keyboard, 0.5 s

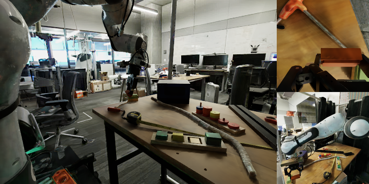R -59 189 851, -25 96 -11, -31 3 95, 64. Camera 259, 0 21 98, 100 2 0

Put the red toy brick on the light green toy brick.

> d3 r7 w14 i6 q16 l10 x41
